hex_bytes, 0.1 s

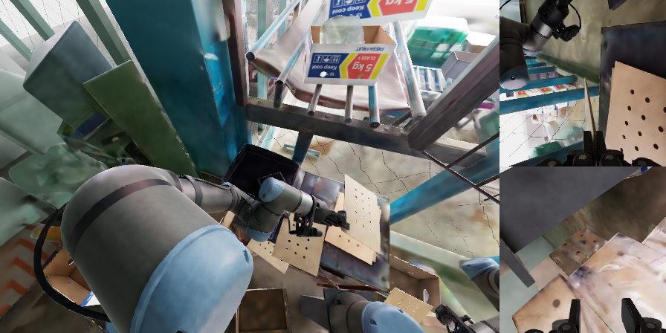R 482 788 -190, -86 40 -31, 50 76 -41, 40. L 302 618 170, 84 48 -24, -45 87 19, 4. Camera 778, -3 83 56, 100 4 0

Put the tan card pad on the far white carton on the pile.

7EB8F382B8818A59238B281A8A18DC82285E83FFF0
